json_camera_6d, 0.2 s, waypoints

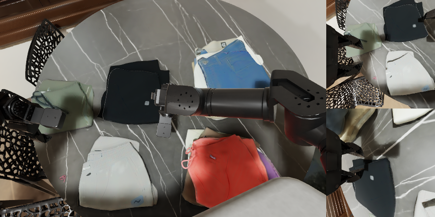R 2 -49 891, -7 -8 99, -99 -11 -8, 45. L -382 71 733, 2 33 94, -16 93 -32, 46. Camera 844, 0 -42 -91
{"right": {"position": [0.002, -0.049, 0.891], "rotation": [-0.116, 0.991, 0.073, -0.991, -0.111, -0.080], "gripper": 0.045}, "left": {"position": [-0.382, 0.071, 0.733], "rotation": [0.986, 0.147, -0.072, -0.163, 0.933, -0.320], "gripper": 0.046}}

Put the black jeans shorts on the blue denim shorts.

{"right": {"position": [0.004, -0.050, 0.890], "rotation": [-0.109, 0.991, 0.076, -0.992, -0.104, -0.066], "gripper": 0.046}, "left": {"position": [-0.382, 0.071, 0.733], "rotation": [0.986, 0.148, -0.072, -0.163, 0.934, -0.319], "gripper": 0.046}}
